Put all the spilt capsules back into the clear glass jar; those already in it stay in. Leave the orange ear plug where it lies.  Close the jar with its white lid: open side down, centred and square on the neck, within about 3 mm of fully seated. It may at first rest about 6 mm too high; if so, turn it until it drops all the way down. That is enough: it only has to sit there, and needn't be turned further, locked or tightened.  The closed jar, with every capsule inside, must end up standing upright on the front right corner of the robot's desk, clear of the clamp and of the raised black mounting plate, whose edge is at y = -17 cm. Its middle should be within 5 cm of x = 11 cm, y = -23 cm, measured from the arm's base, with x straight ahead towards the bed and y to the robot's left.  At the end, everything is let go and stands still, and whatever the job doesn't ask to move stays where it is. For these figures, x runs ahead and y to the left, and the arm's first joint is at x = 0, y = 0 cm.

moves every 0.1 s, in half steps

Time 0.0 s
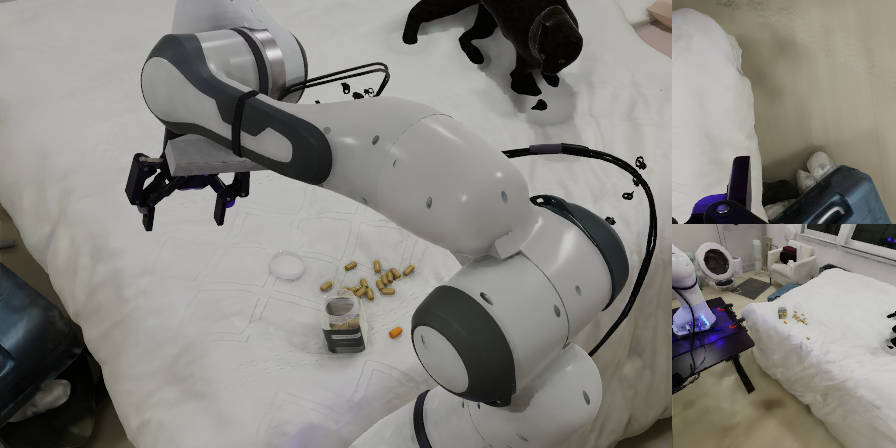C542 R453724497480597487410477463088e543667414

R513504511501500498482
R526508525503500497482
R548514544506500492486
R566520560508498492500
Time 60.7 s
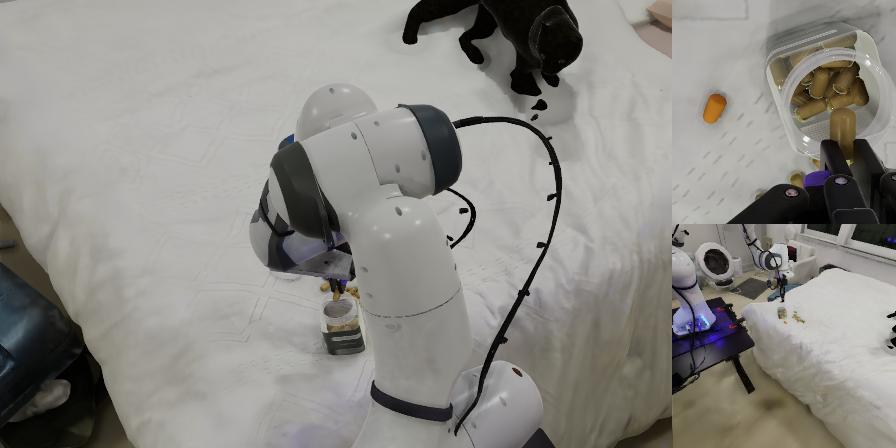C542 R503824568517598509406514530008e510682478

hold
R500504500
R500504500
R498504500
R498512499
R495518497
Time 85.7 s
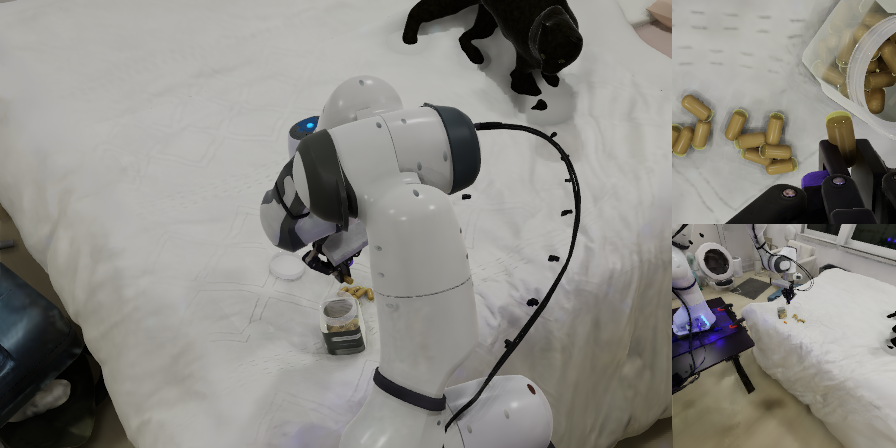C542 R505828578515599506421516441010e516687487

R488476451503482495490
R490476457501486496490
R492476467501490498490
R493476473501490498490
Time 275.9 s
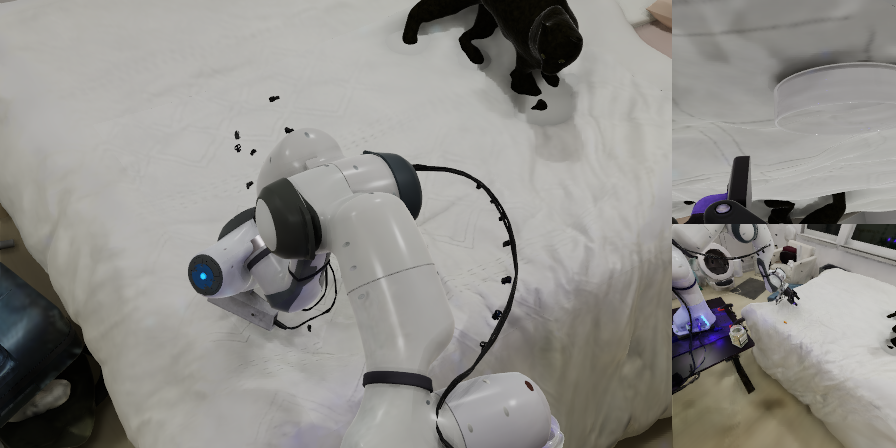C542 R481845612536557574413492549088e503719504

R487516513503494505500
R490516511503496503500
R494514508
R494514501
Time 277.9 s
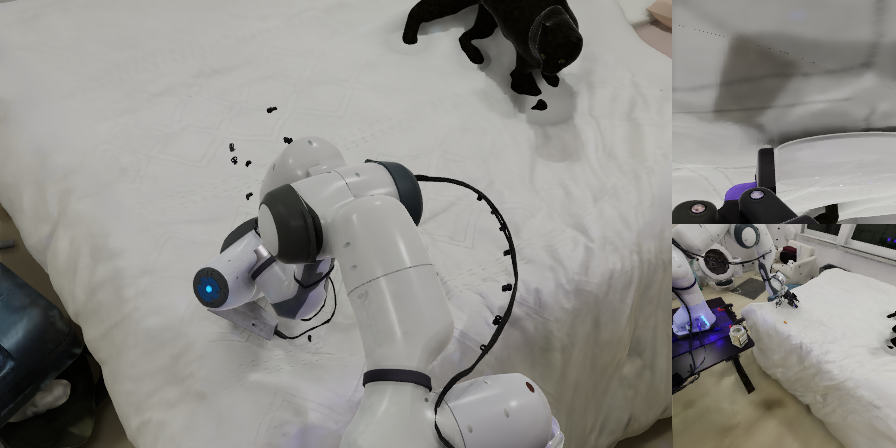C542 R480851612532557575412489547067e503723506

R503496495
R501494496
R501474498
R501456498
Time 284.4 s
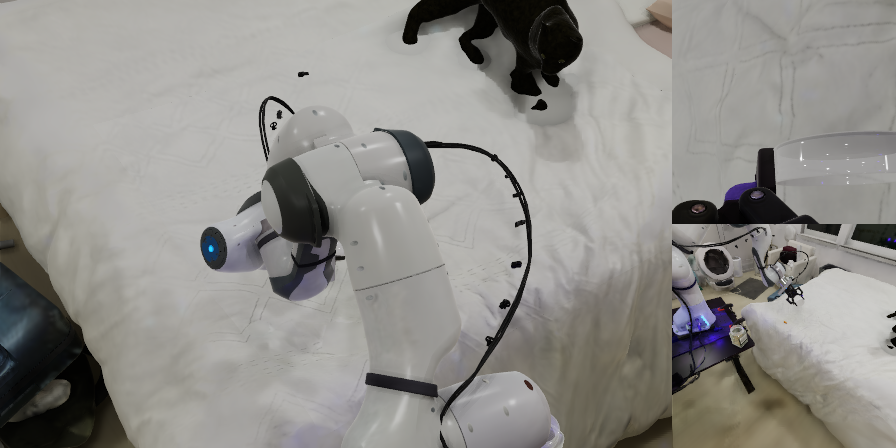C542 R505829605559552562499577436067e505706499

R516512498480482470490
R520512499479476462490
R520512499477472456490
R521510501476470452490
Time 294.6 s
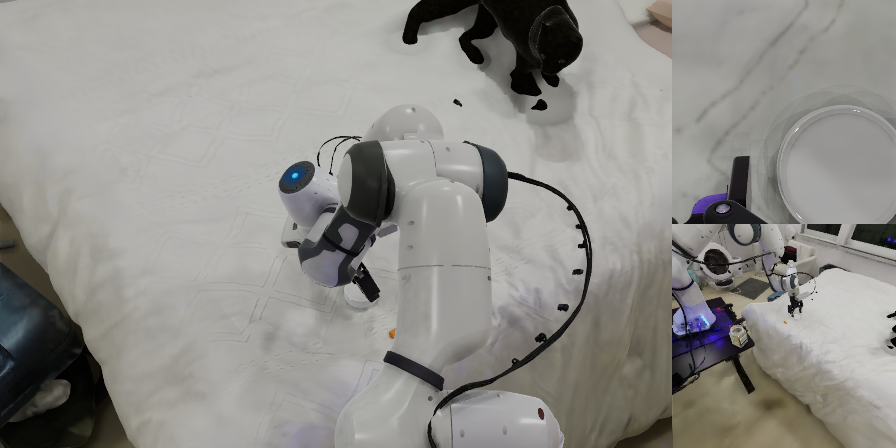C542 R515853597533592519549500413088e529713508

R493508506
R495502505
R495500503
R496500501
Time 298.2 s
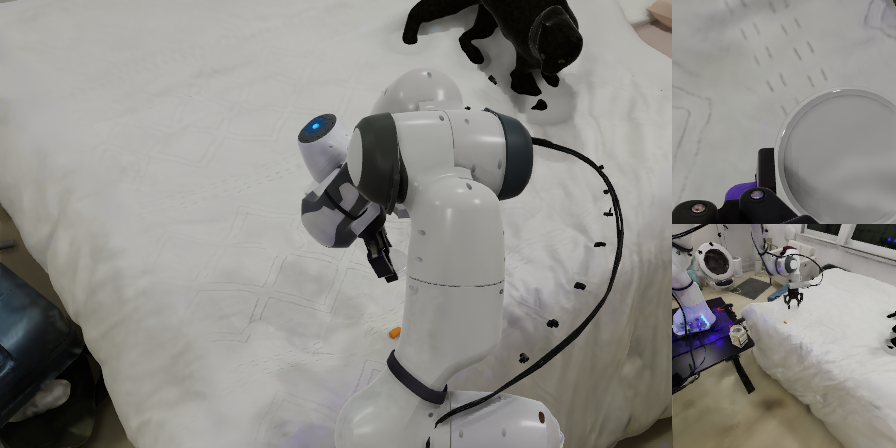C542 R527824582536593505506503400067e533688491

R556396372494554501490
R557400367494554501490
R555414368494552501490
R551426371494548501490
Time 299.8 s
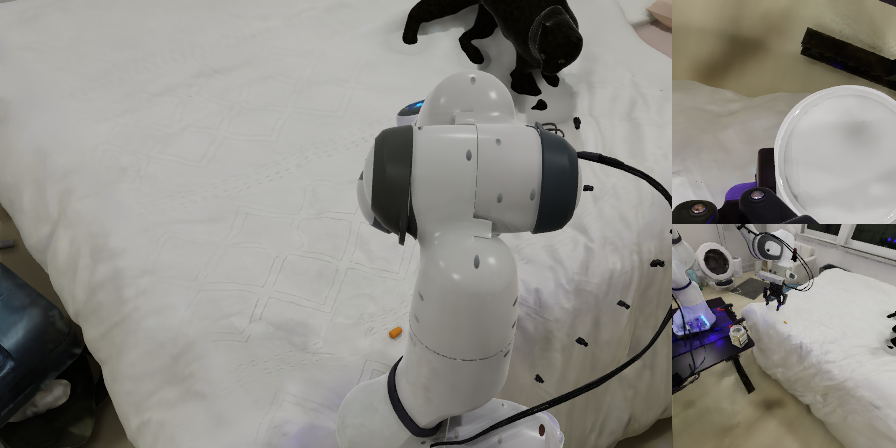C542 R557802536526594478430503429067e536668456

R537480388497538503490
R538480386497538503490
R538482384497538503490
R533482389497536503490
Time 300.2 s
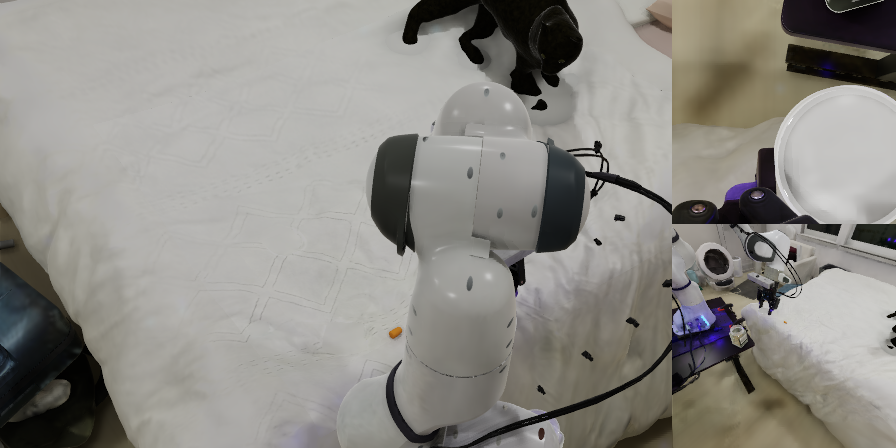C542 R564801524522594473418503443067e536666448

R533486387497538505490
R529490388497538505490
R525494391497538505490
R519498401497534505490
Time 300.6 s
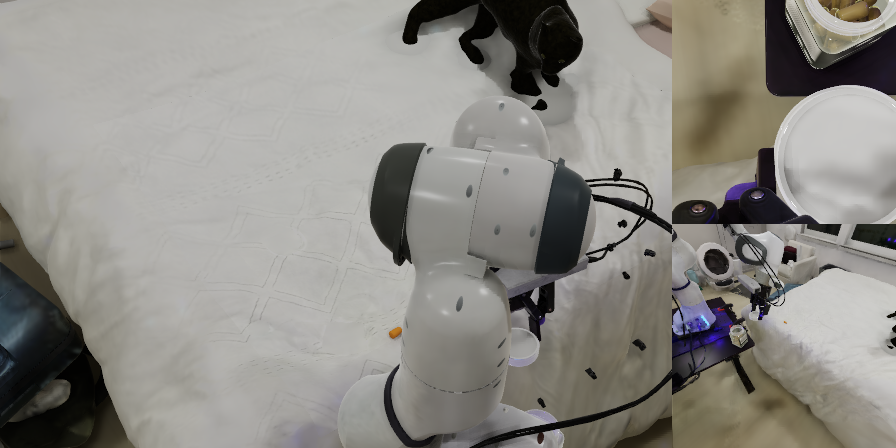C542 R571802512516594470409502459067e536665442

R512500413497528505490
R505500425497524505490
R501500436499520504490
R497498445499516504490
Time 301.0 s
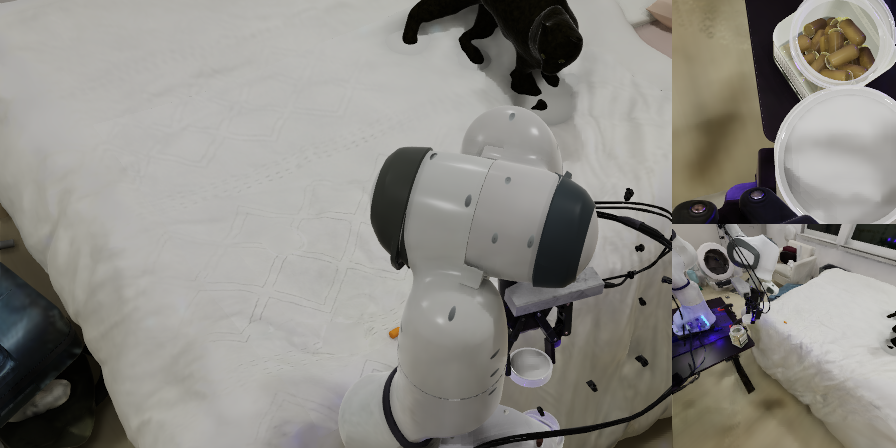C542 R574803504512594467405501470067e537665439

R496496456499512504490
R493496461501510504490
R493496463501510504490
R493498463501510504490
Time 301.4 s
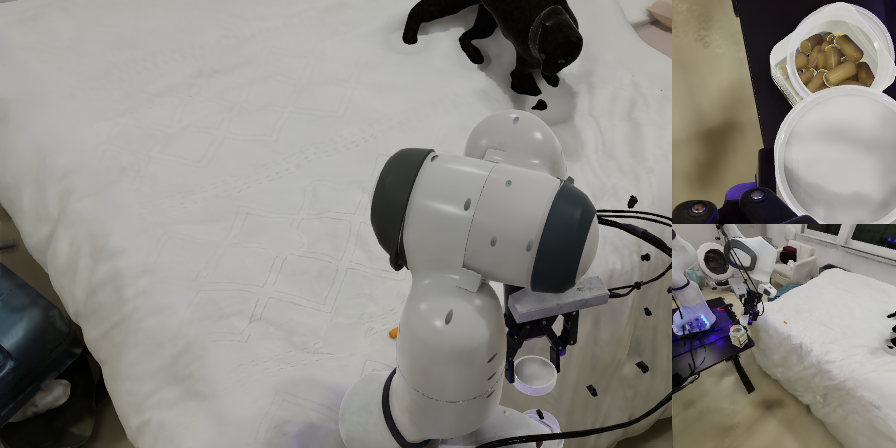C542 R576803501510594466403501474067e537665438

R495500462501512504490
R494498465501510504490
R491498471501508504490
R490496476
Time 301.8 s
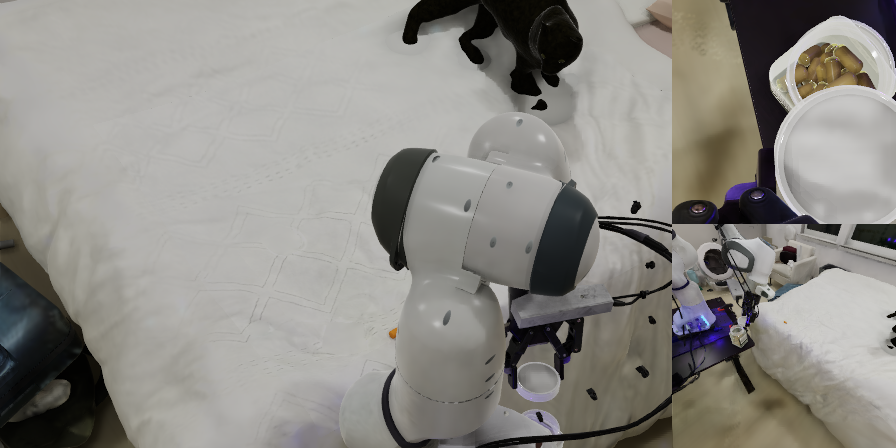C542 R576804499509593466403501478067e537665438

R489494478
R487494480
R487494480
R487494480
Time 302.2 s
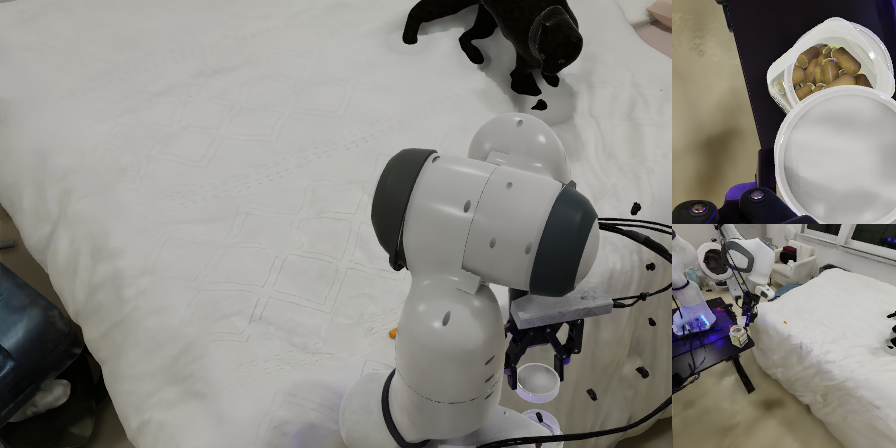C542 R576804499508594466402501479067e536665437

R490494482
R493494487
R494494493
R495496497
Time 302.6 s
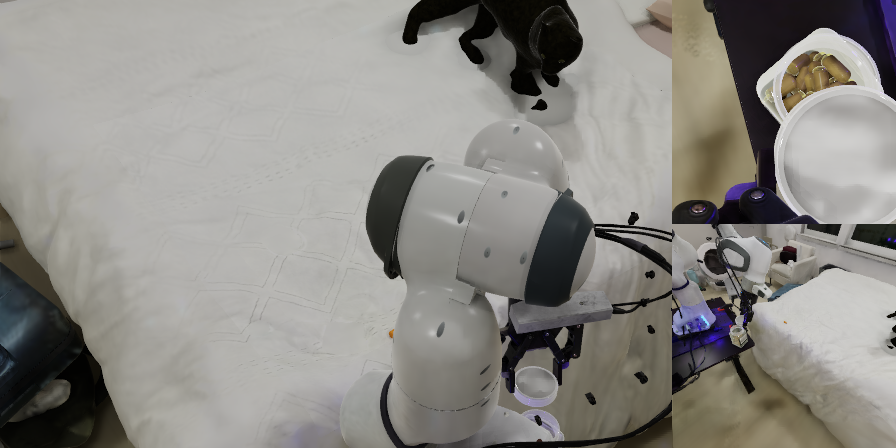C542 R575803497507594467402500480067e535664434

hold
hold
hold
hold
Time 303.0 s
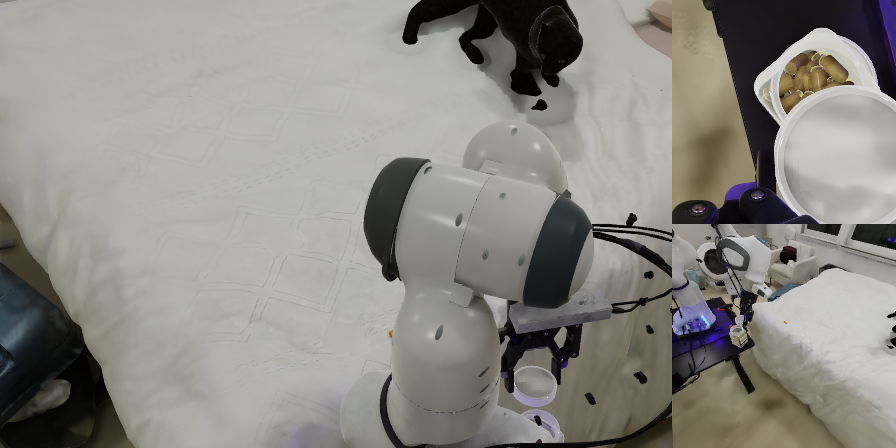C542 R575803497507594467402500479067e535664434

hold
R504508489500500500490
R507514478
R509524467504500501490
R510528465506498501490
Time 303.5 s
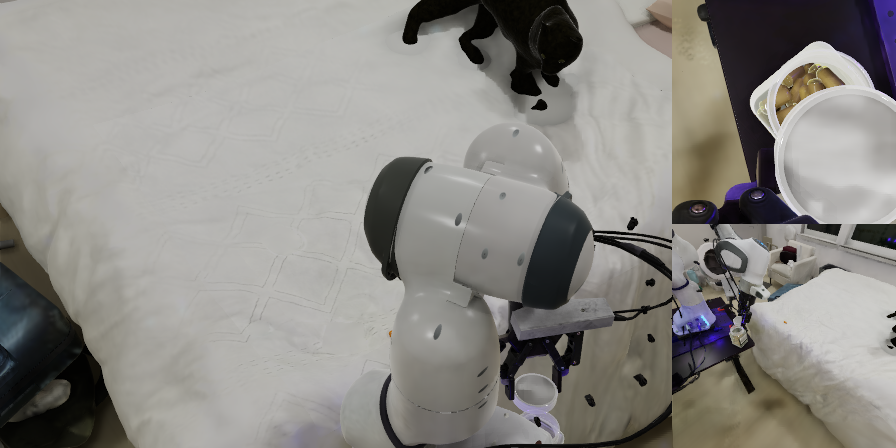C542 R575805494506594466402499480067e535664434

R513526470508498500490
R513524476508498498490
R514520482507498496490
R513520487505496497490
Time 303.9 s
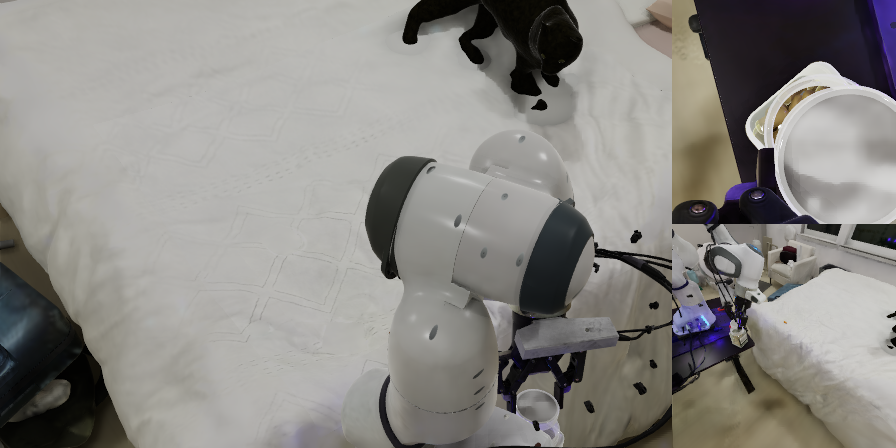C542 R575809489504594467402498480067e535664433

R512516491505496497490
R513516493505498497490
R513518495505498495490
R513520495503498495490
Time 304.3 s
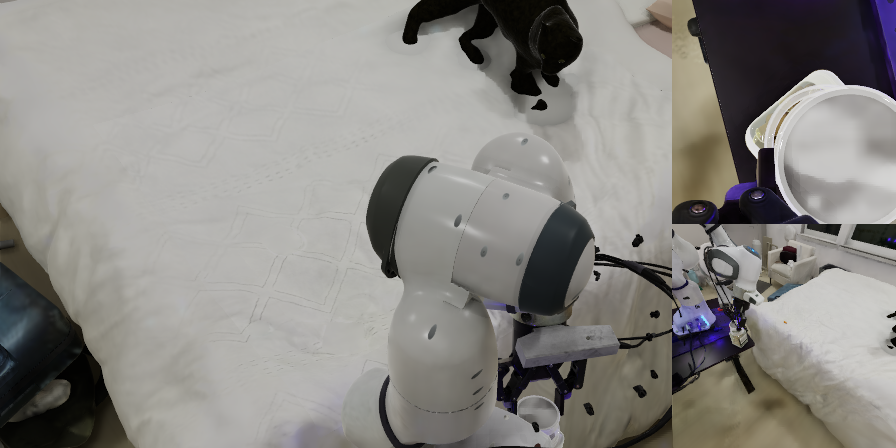C542 R575810488505595468402498479067e535664433

R512518497
R510514500
R511512504
R511512504
R511512504
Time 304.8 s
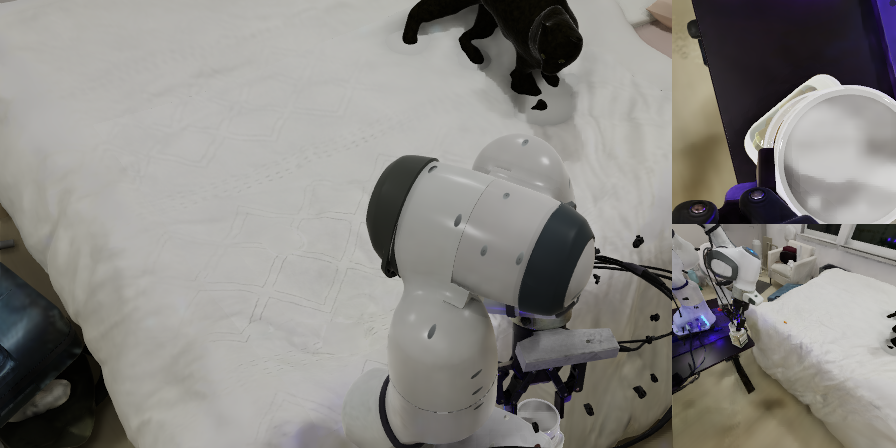C542 R576811487505595469402498479067e535664433

R511512504
R509510502
R505506503
R500504502
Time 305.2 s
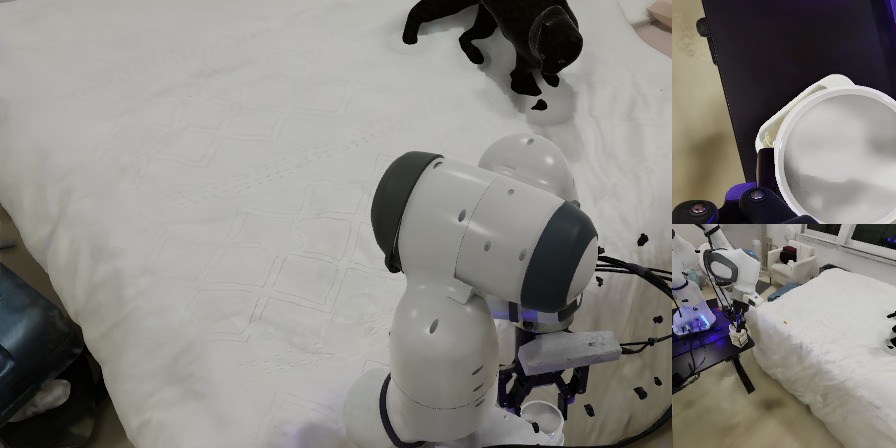C542 R577813487506595469402500479067e536664434

hold
hold
hold
hold
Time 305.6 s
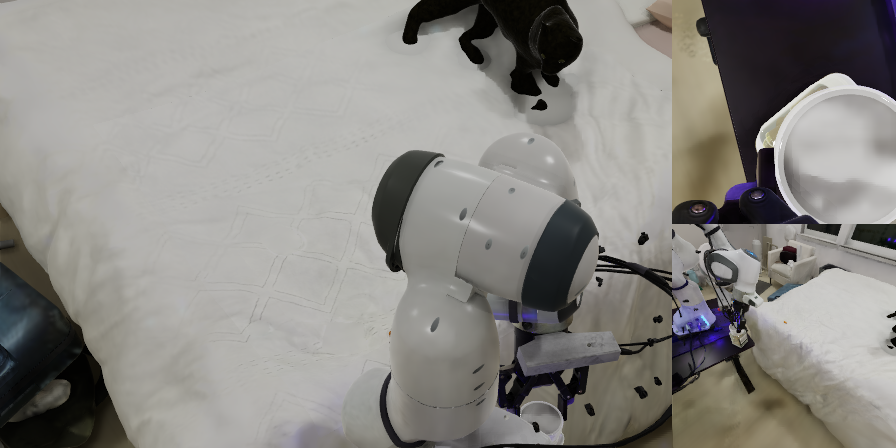C542 R577813488507595469402500479067e536664434

hold
hold
R500502500
R500506500
R502512500
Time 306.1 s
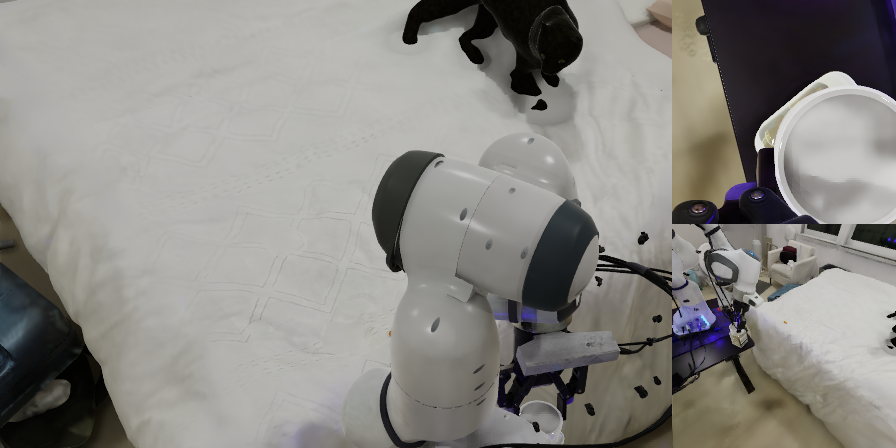C542 R577813488507595469402500479067e536664435

R500516500
R500520500
R500520498
R500520498
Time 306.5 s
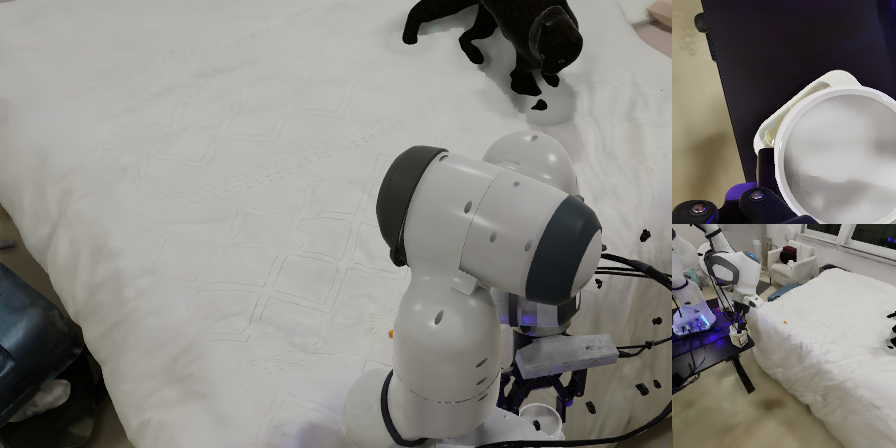C542 R577815488507595469402500479067e537665437

R500520498
R500520500
R500500500
hold
R500498500
R500496498
R498494499
R498492499
R497490497
R497492497
R497498497500514500490
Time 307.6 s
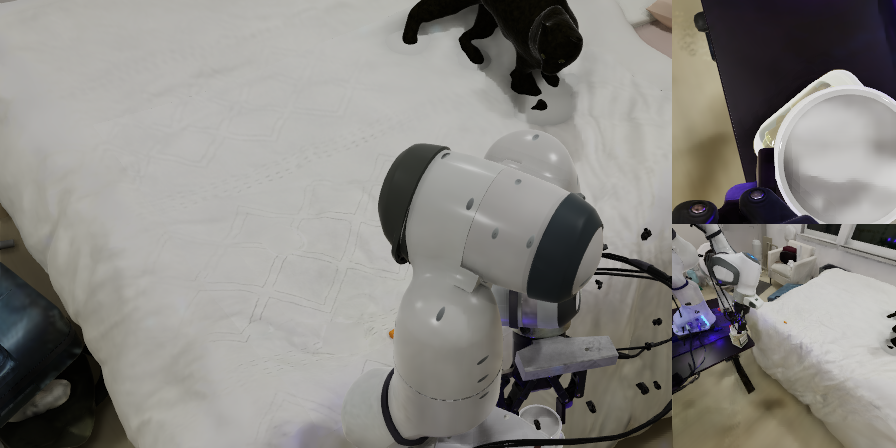C542 R577815488507595469402500479067e538665437

R497504495500526502490
R497504495500526502490
R497504495501534504490
R497504497499540504490
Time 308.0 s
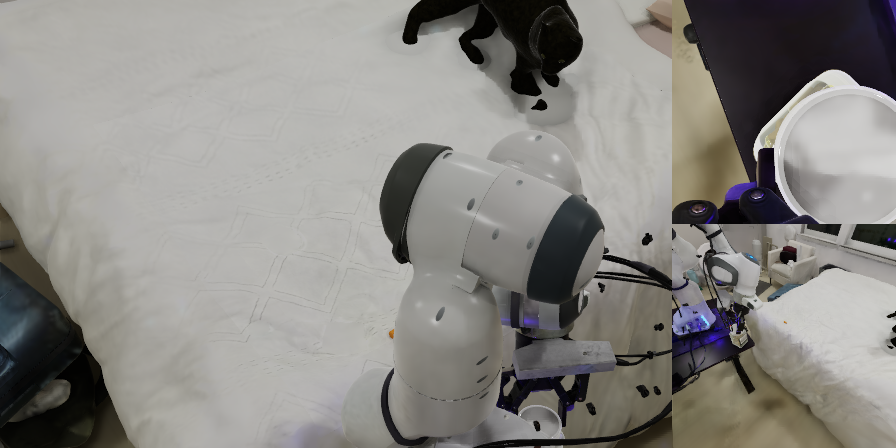C542 R577815488505595470401501489067e538665437

R497504497499548504490
R497504497497550505490
R497504497497552505490
R497504497495552505490
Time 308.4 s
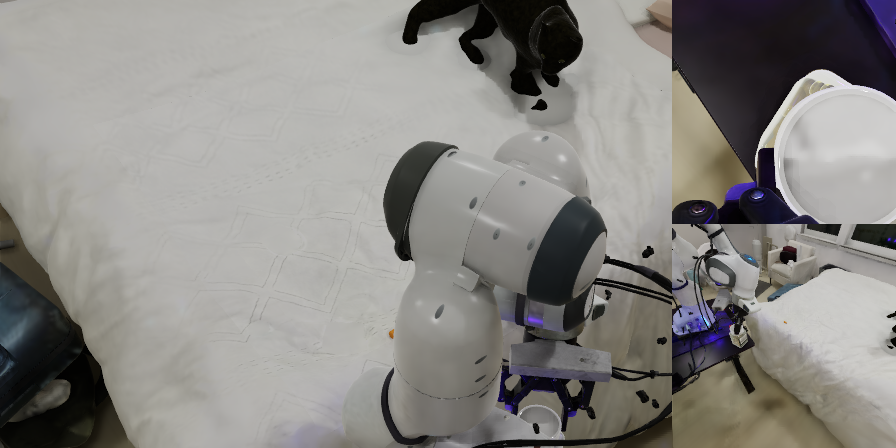C542 R577816488497596472401501515067e539665438

R497504497495552505490
R499502496495550505490
R500500498495550505490
R500498498495552505490
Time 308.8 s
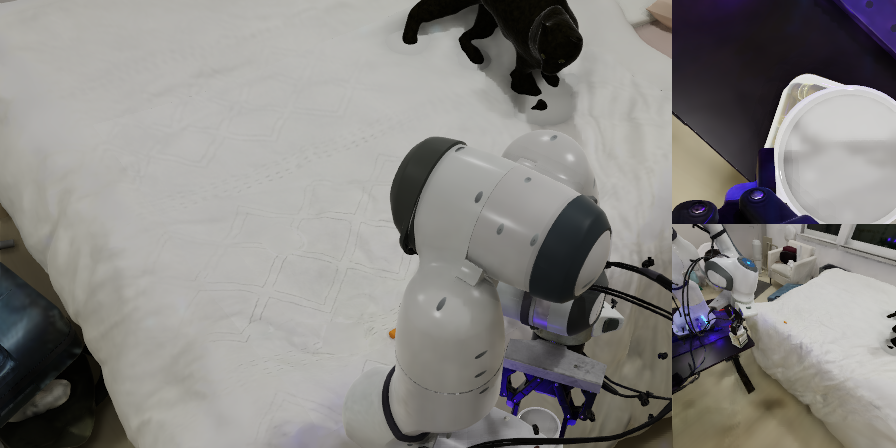C542 R577817487490596473408501539067e540665439

R500496498495552505490
R497496497495552505490
R497494497495536505490
R497494497497522505490
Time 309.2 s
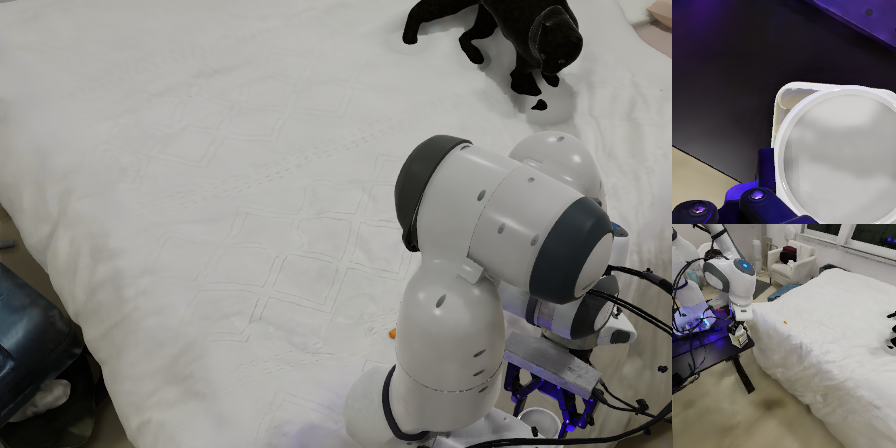C542 R577817487484596476419501558067e541665439

R496494499498512507490
R496494499498508507490
R496494499498506507490
R496494499498504507490
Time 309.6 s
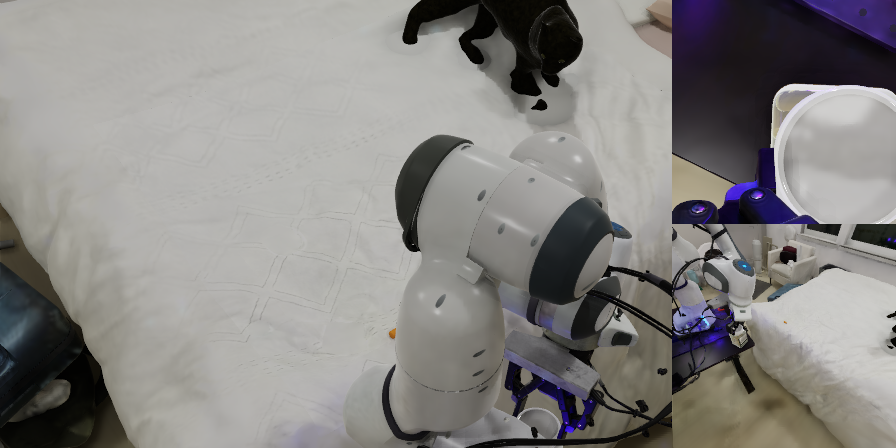C542 R577816487483596476421501561067e541665439

R498496499497502505490
hold
hold
hold
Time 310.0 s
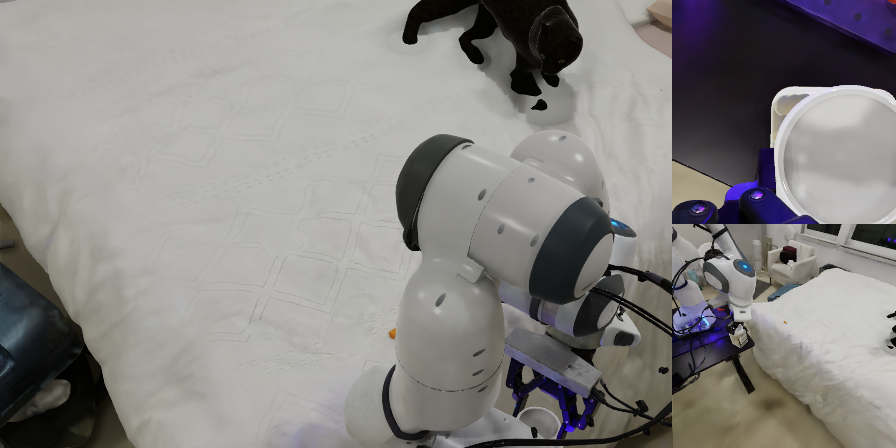C542 R577816487481595476422500562067e541665439

hold
R498506500
R500510500
R500512500
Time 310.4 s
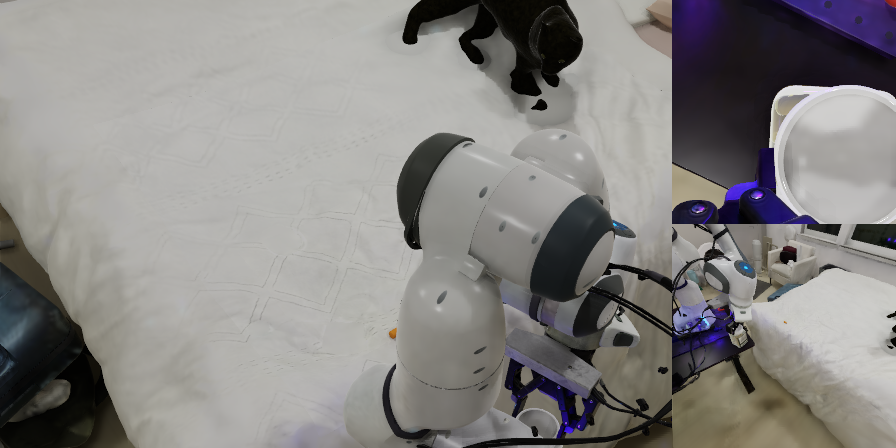C542 R576817487480595475421500561067e542665440

R500516500
R502518501
R500500500500500500490
hold
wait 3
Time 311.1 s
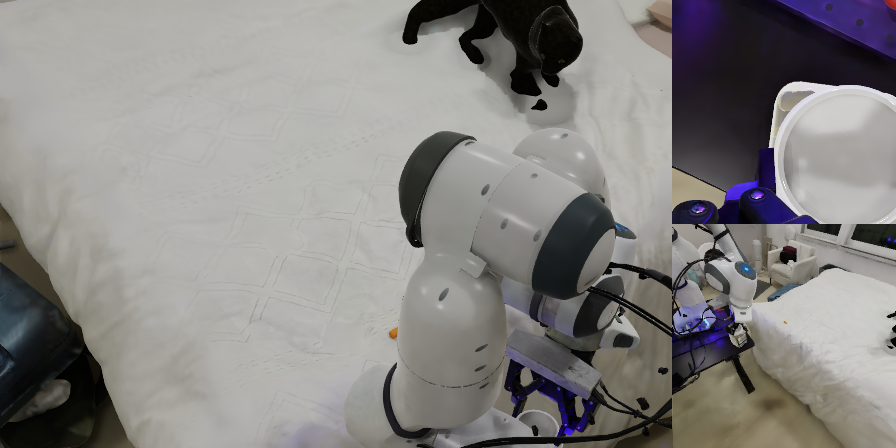C542 R576817486480595474421500561067e542665441

R500500500500500500521
R500498500500500500521
R500482500500500500521
R500466502500500500513
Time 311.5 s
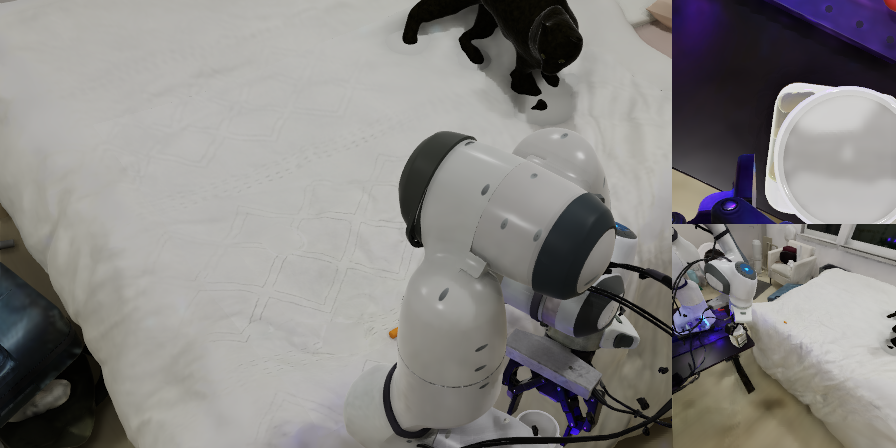C542 R576817486480594474421500561084e542665441

R506436509
R512410518
R519396526
R524392531
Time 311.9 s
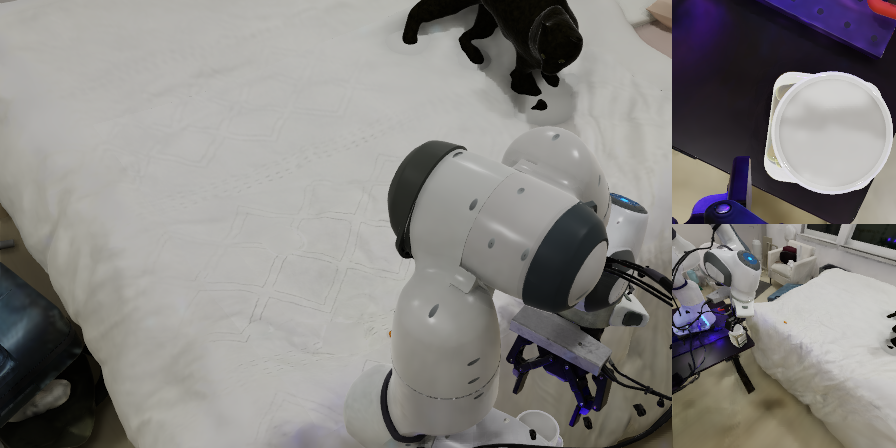C542 R578806489479594473421500561088e539665436

R521412526
R515432519
R508460508
R503478503
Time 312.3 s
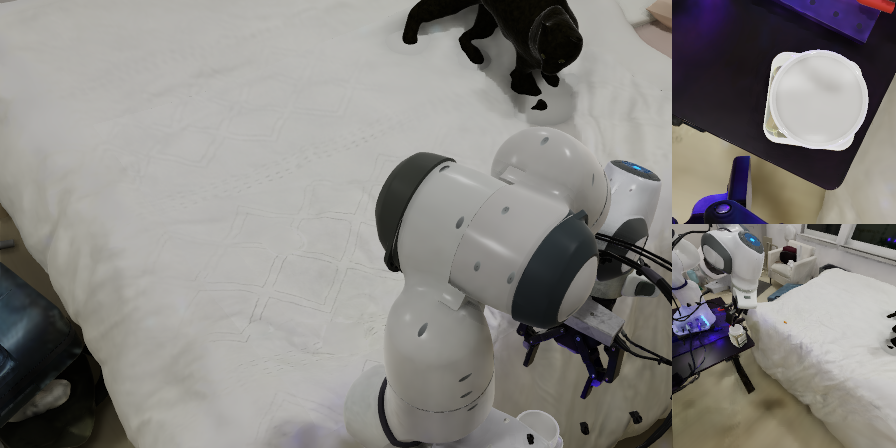C542 R581797492479594474421499561088e536664431

R500490500
R498494499
R498494499
R500494498
R500494498
R500494498
R500496498
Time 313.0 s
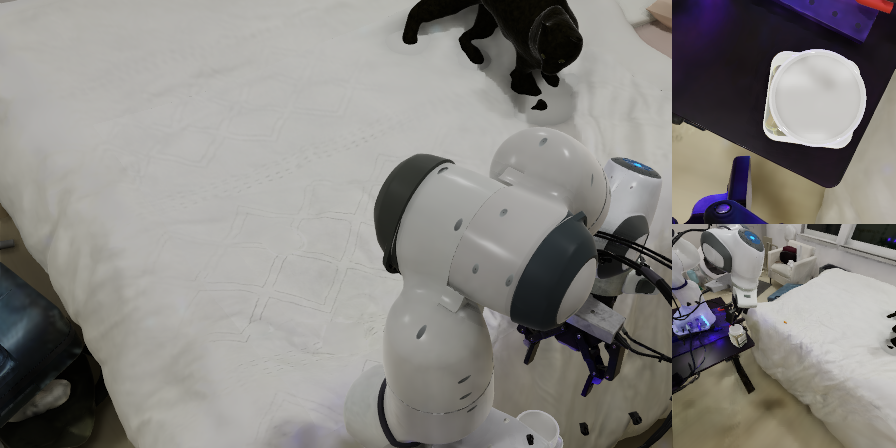C542 R581796493479594474421499561088e536664431

hold
hold
R499502496
R499504496
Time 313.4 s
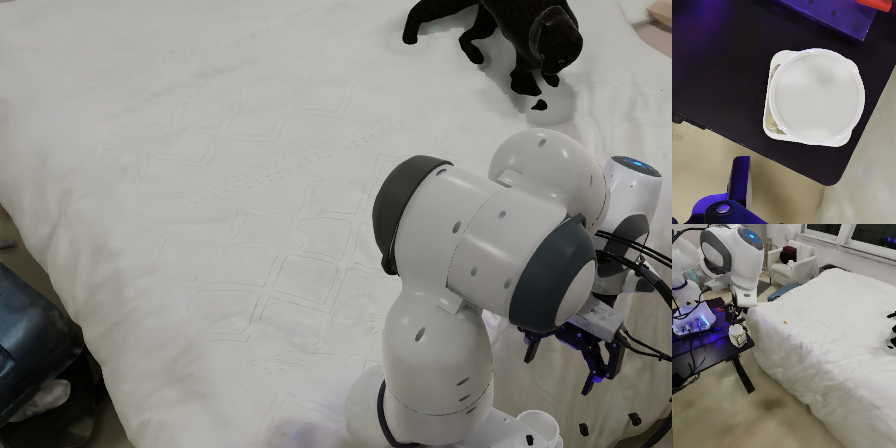C542 R581795493479595475421499561088e535664430

R499504496
R499502496
hold
hold
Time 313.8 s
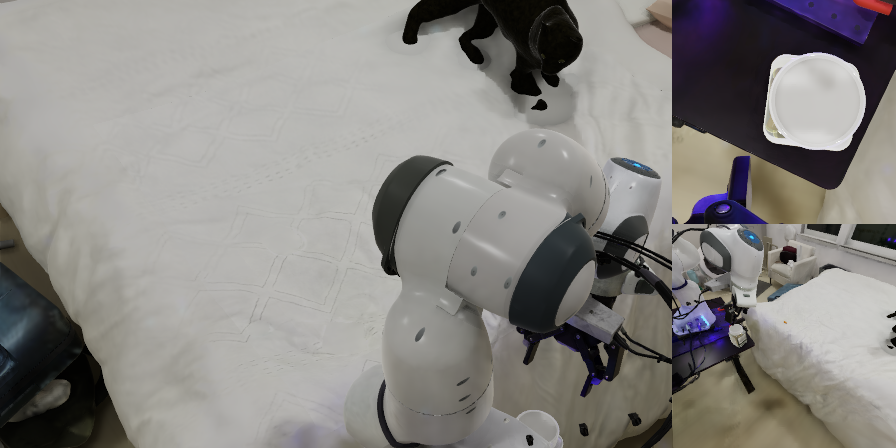C542 R581796492479594474421500562088e535664430

hold
hold
hold
hold
